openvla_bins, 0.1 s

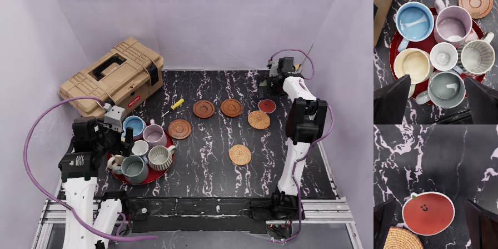R 407 -151 1129, -2 -5 100, 100 -8 2, 91. L -228 54 808, 28 -31 91, 94 28 -19, 70. Camera 947, -2 -52 -86

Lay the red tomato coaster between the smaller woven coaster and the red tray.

128 130 129 127 128 129 255 128 128 128 128 128 128 195
